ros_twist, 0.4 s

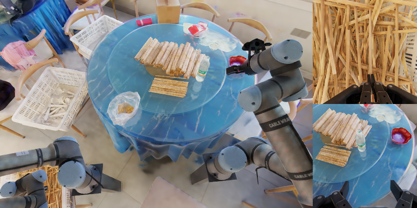R 370 -450 417, 47 2 -88, -2 -100 -3, 88. L -25 758 -201, 0 0 -100, 22 -97 0, 5. Camera -139 -17 1063, 50 -3 -87, -9 -100 -2

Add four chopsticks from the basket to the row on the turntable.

right_twist: {linear: {x: 0.000, y: 0.000, z: 0.000}, angular: {x: 0.00, y: 0.00, z: 0.00}}
right_gripper: {position: 0.088}
left_twist: {linear: {x: 0.015, y: 0.000, z: 0.143}, angular: {x: 0.00, y: 0.00, z: 0.00}}
left_gripper: {position: 0.000}
